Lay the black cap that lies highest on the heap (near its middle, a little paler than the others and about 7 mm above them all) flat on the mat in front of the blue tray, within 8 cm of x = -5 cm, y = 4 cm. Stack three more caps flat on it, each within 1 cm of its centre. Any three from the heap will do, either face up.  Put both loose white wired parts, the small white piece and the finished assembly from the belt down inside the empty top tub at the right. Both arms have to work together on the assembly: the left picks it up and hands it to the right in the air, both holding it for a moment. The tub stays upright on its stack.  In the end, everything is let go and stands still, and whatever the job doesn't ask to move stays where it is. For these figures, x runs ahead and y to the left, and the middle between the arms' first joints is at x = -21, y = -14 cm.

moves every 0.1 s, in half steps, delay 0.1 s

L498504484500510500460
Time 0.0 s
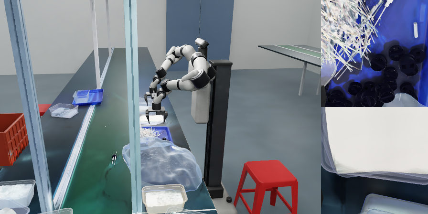C520 R490678742504600499401504489089e534589803 L496676656500600503600499507089e554590603

L498510468498520500460
L498512449496524500466
L500514448496524498487
L498512447496526498500e522468504
L498512447496526498500e517470506
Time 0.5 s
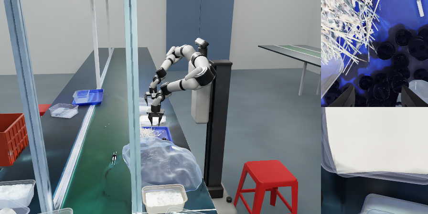C520 R490678742504600499401504489089e534589803 L495678650500600503599500486040e559586603

L492506447498526502500
L490506449498526504500
L492510445496526502500
L490510445496528502500
L494512447498528500500
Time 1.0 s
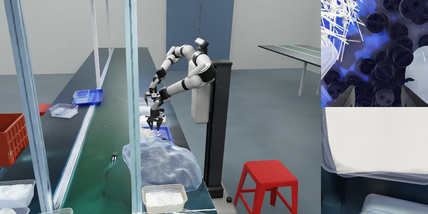C520 R490678742504600499401504489089e534589803 L494681639501600501592500461040e563582603

L496516447498528500500
L496510465498516502500
L497512472500516502500
L497514472500522500500
L498516466498520500500
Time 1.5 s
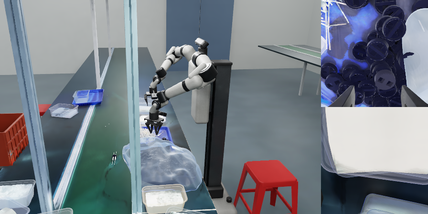C520 R490678742504600499401504489089e534589803 L493683630500600500582500443040e563582603

L498516482500510500500
L497518494
L496518496
L499516494
L499514494
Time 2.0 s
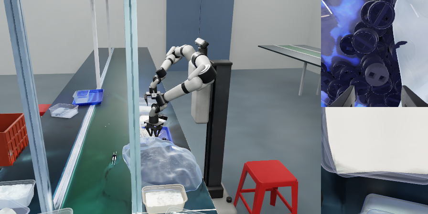C520 R490678742504600499401504489089e534589803 L493686626500600499578499438040e562584602

L499512494
L497512494
L496512496
L498508498
L500504498
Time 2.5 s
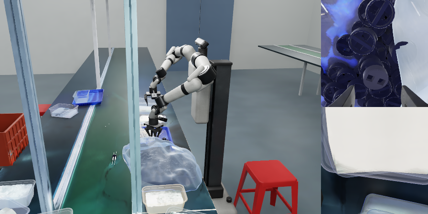C520 R490678742504600499401504489089e534589803 L493688625500600499578499438040e561585602

L498502496
L498504496
L498502496
hold
hold
hold
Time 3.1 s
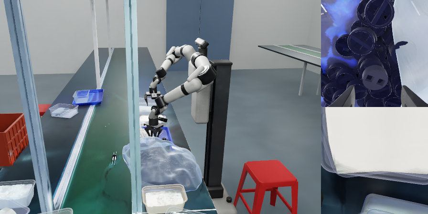C520 R490678742504600499401504489089e533589802 L493689625500600499578499438040e561585602

R504502486500484500495
R505504472500470500495
R506506464500462500490
R504504466500462500490
R506504466500462500490e482482480
R504506466500462500490e480480478
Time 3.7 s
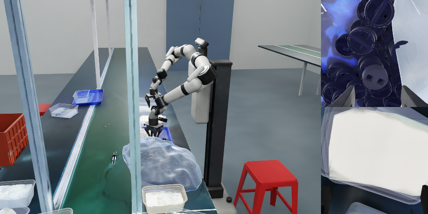C520 R492679735504600500407504462074e531589801 L493689624500600499578499438040e561585602

R496500463500462504490
R496500461500460504490
R510506467500460498490
R508508469500462500490
R506506468502462502490 L498514500504502500500
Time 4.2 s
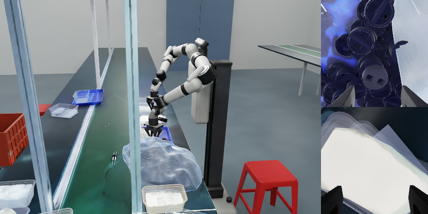C520 R492680727504600500424503436055e527587797 L493689624500600499578499438040e561585602

R508508467502462500490e475494475 L494526499508502499500
R506506464500462500490e475494475 L498530500508500497500
R500502464500462502490 L500526504508498497500
R502504462500460502490 L500520504
R502506464500462500490 L502518504
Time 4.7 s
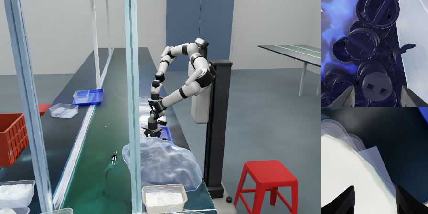C520 R494682718503600501452502412032e522588792 L491694624501600504578502437040e558589602

R504504466500462500490 L501510506502500500495
R502504466500462502494 L500504504500500500495
R500504464500462502500 L500500500498500500490
R500504464500460502500 L502500500500500500490
R502504464500460502500 L502500498500500500490
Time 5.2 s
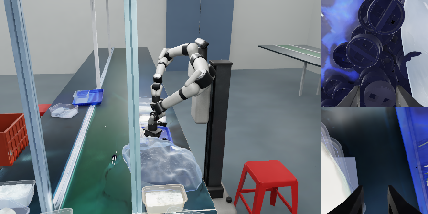C520 R496683709503600501485502401020e516590786 L491696625501600506577503437028e558590602

R502504464502462502500 L502500498500500500490
R500504464502462502500 L500474500500500500490
R502504462500462502500 L502446500500500500495
R502504462500462502500 L517444506498500500495
R502504462498462502500 L535460510496500500495
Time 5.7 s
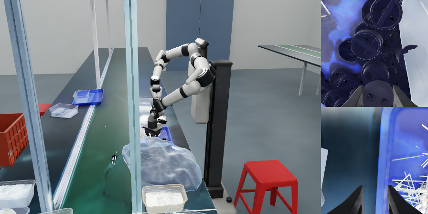C520 R497685701502600502520502402020e510593779 L491690625500600506577504437024e560587602

R502504460498462502500 L557488516498498496505
R504504460498462502500 L565504515496498496500
R507504458498460500500 L564508517
R505504458498460500500 L564506523498500502500
R505506458498462500500 L564506523
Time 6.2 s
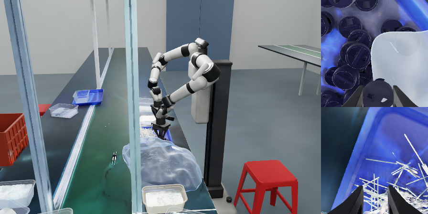C520 R498686693501600503549502413020e505596770 L504689630501600504577501437024e567581602

R507504458498464500500 L566508523496498502500
R505502470498478500500 L541504515
R503502470496476502500 L542504517
R503504470498468500500 L550506520
R503502474498478500500 L550506520
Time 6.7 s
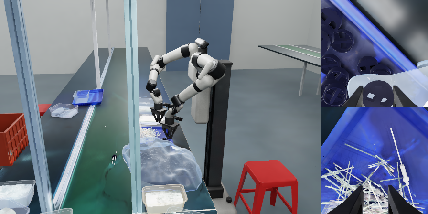C520 R499687685500600502573502432020e501599760 L518691635500600501577501437024e574578604

R505504470498476500500 L544506517498500500500
R505508470498468500500 L550508518
R505504474498478500500 L550508524
R507508477498486500500 L531518511498498500500
R500514480500488500500 L519526506
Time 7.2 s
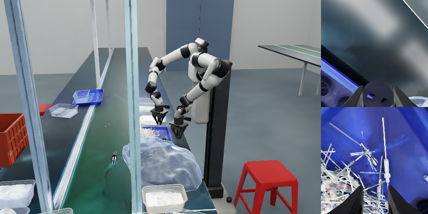C520 R500689680499600501586502449020e499603753 L530694639500600500577500437024e578576605

R502514480498488498500 L534532518
R504508482498492500500 L525524515
R504512486 L511520509
R501518488 L506522503
R499518490 L506522501
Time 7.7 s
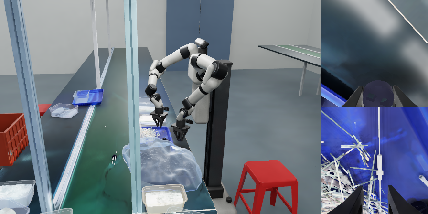C520 R500691676499600501589501454020e499606749 L533699642499600499577500437024e577579604

R501516494 L506518501e480506502
R503512494 L504514502e481504504
R503512494 L490506501
R503512494 L478502498
R505512494 L494508499
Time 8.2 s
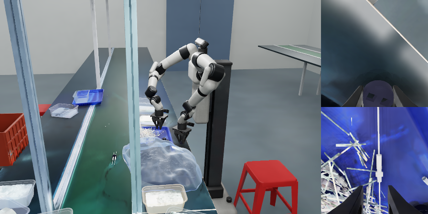C520 R500695675498600501589502454020e499609747 L536703642500600500577499436024e573582604

R504512496 L498510498
R504508498 L498506500
R502506500
hold
hold
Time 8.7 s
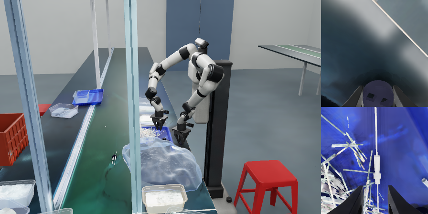C520 R500696674499600501589502454020e499610746 L535705642500600499577500436024e572583604

hold
hold
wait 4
R500518498500498500500 L500500500500500500507
R498534496
R502540496500498498500
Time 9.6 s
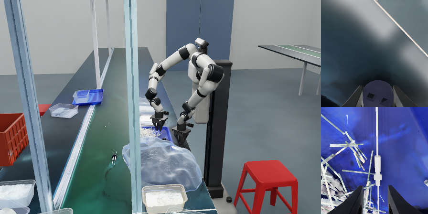C520 R499699673498600501589502455020e500611746 L535705642500600500577500437024e572583604

R504538496
R502526496 L500504500
R504516498 L500508500
R502510498 L500508500
R502512500 L502506502
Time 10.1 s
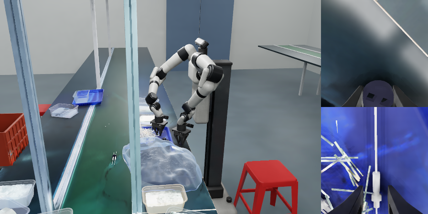C520 R499705673499600501590501456020e501617744 L535705642500600500577500437024e571583603

R502512500500500498495 L500502500500500500516
R502512500500500498495 L500500500500500500516
R504510500498502498493 L500500500500500500510
R500500500500500500500
R500500500
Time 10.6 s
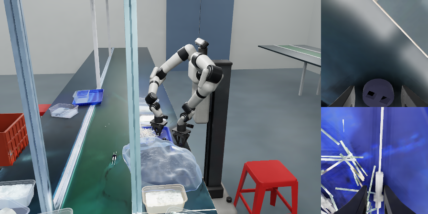C520 R499706673498600501591502458013e501617743 L535706642500600500578500437039e571584603

R502500504
R502498504
hold
R502498500500500500495
R502498500500500500495
R500498502500500500495
R500498500500500500495
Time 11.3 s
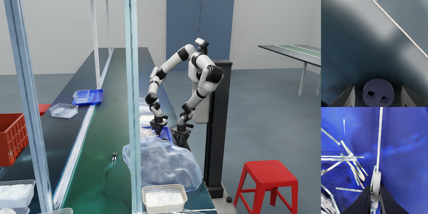C520 R499705673498600501591502458007e501617744 L535706642500600500578500437040e571584603

R500500502500502500495
R500500502500502500506
hold
hold
hold
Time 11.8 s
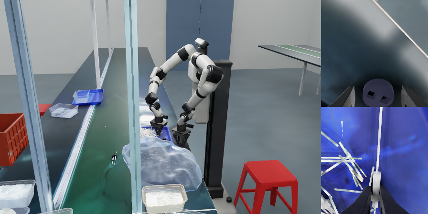C520 R499705673499600501591502458007e500616744 L535706642500600500578500437040e571583603

R500472500 L500476498
R500444500 L500452500
R491432507500502502500 L500432498
R484434518500506502500 L502428496
R480454538500512502500 L485440490
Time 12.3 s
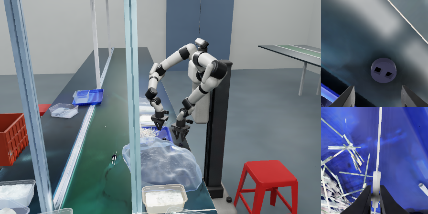C520 R501696675500600502590501457007e500609747 L533697642499600500577501436040e576578605

R475472547500516502500 L463450486
R478484556500518502500 L439468483
R480484554500518502500 L434484483
R486488533500512502500 L461498490
R484490532502512502500 L461498490
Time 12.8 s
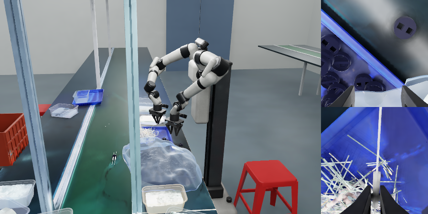C520 R497689686499600501584501446007e500602758 L522688639498600500578502437040e578575606

R487488541500514500500 L449498488
R488490537500512500500 L449496486
R485492541500512500500 L457500491
R489488541500514500500 L455502489499500494500
R492488535500512500500 L451498487e462506502
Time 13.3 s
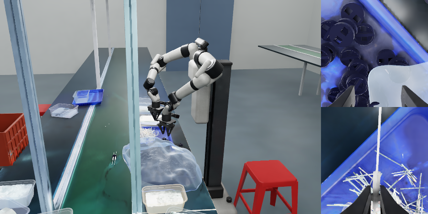C520 R494687695499600502578502438007e503598766 L509687637499600500578501438040e570577604

R488490535500512500500 L460500494e465506504
R492490531498510498500 L464500494
R492492531498510498500 L461498492
R493492523498508500500 L475502493
R494492517498508500500 L492512497
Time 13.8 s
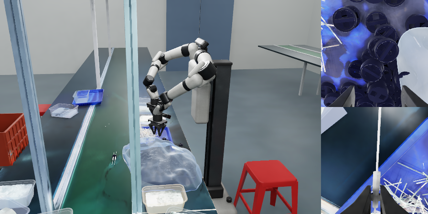C520 R492685704499600502572502431007e506594773 L497687634498600500578501438040e562580605

R494492515498506500500 L496514498
R496492516498506500500 L498516498
R497494512 L498512498
R497496508500504500500 L498510498
R497496508 L498510496
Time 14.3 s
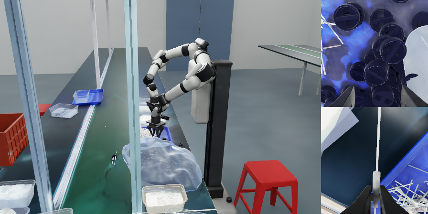C520 R491684708499600502569502427008e508592777 L496690634500600500578500438040e559582605

R497496508500504500500 L496510496
R497496510 L496508498
R497496508 L496506498
R500498504 L496504498
hold
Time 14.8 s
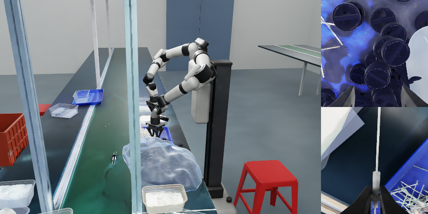C520 R490683710499600502567502426008e509591778 L495691634500600500578499438040e558583605

hold
hold
hold
L502518498
L502536500
L504538504
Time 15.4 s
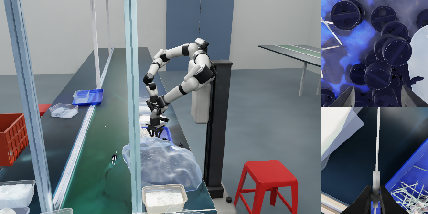C520 R490683710499600502567502426007e509591778 L495693633500600499578500437040e557584605

L504530504
L502514500500502500495
L504506498500502500495
L502502498500500500490
L504502498500500500490
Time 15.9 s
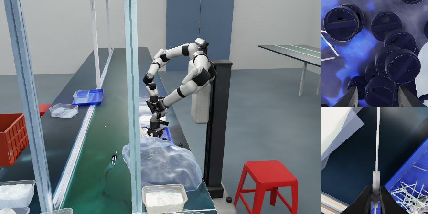C520 R490683710499600502567502426007e509591778 L494698634500600499578500437035e555587605

L504502498500500500490
L504502498498500500490
L502500500498500500490
L502500500500500500495
L502500498500500500495
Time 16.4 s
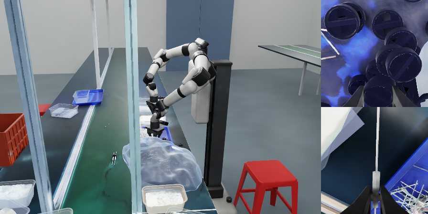C520 R490683710499600502567502426007e509591779 L494698634499600499577500437023e555587605

L502500500500500500495
L502500500500500500505
R498496520498508500500
R496494540498514500500
R489494559500520500500 L502476500
R489494563502520500500 L502452500
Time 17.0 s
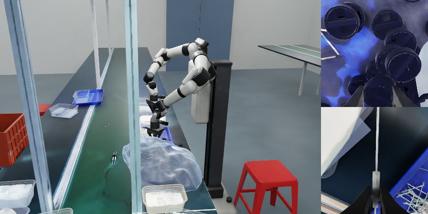C520 R490682713500600501564501423007e511590781 L494698634499600499577500437023e555587605

R493494566502522500500 L516444502
R495492564500522500500 L534454504
R497492566500522498500 L561480509
R494492568500524498500 L570496508
R497496544500516500500 L542500503
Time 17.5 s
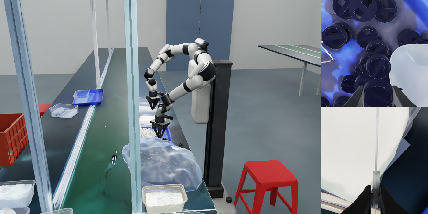C520 R488680731499600502547502412007e521584791 L504690636500600500577500436024e564580604

R499496542498516498500 L536498506
R500494552498518498500 L547498507
R497496548500516500500 L545500511
R494496552500518500500 L540500504
R493496562500522500500 L540496506
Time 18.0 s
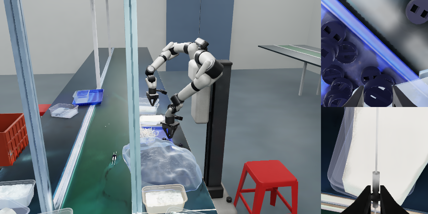C520 R487678743500600501535501406007e529580796 L517691637501600499577499437024e571577605

R493496560502520500500 L545500509
R493496562500520498500 L536500504
R495496566498522498500 L532498506
R492496574500524500500 L541502511
R494498574500524500500 L536514506
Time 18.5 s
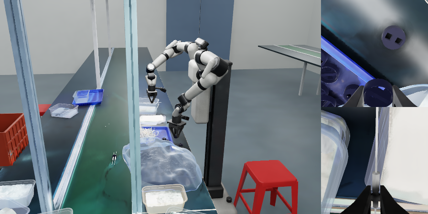C520 R485677758500600501518501402007e536577800 L529692640500600499577499436024e578575606

R495498564500522498500 L520522502
R493500560502520498500 L520526504
R495500544498516498500 L519524506
R499498526498510500500 L510516503
R500498522498508500500 L504516500
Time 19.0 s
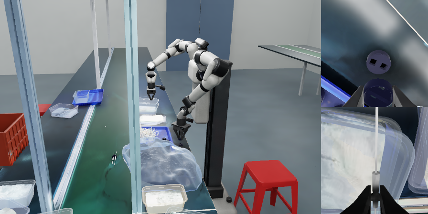C520 R484677772500600502503502400007e541575801 L534696641499600499578500437024e578576606

R498500522498508500500 L500520500
R496500522500508498500 L500520498
R498500520500508498500 L500516500
R498500514500506500500 L498512500
R499500512 L496510500
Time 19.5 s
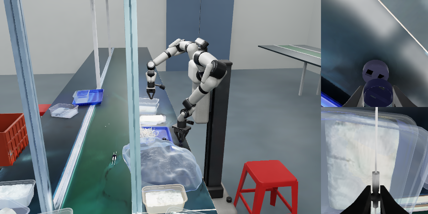C520 R483676776500600501498501400007e542575802 L535700641499600499578500437024e575578605

R499500512500506500500 L496510500
R497500512500506500500 L496510500
R498502514498506498500 L496510500
R497502510 L496506500
L496504498
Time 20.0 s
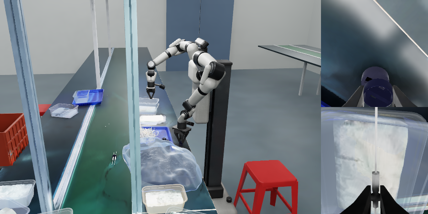C520 R483676779500600501495501400007e543575802 L535702641500600500578500437024e573580605

L494502497
L494502497
L496502498
L496502498
L496500498
hold
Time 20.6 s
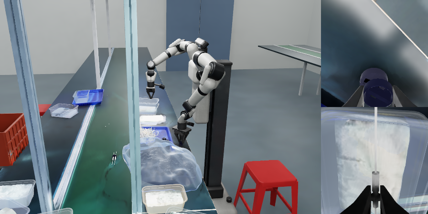C520 R483677780501600501494501400007e542576802 L535702641500600500578500437024e573580604

hold
R483510506
R466520512
R458534515
R460542512
R477558506 L500504502
R494572499 L498508502
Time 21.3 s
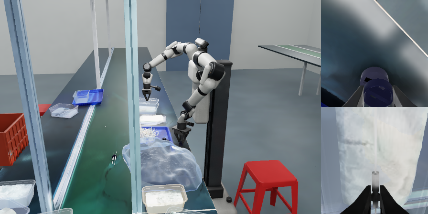C520 R475683784501600500492500400007e535581801 L535703641500600499578500437024e573580604

R502556496 L500506502
R500538500 L500504500
R494530501 L500504500
R496522502504498502514 L502504500500500498517
R498510498502498502513 L500502500500500500517
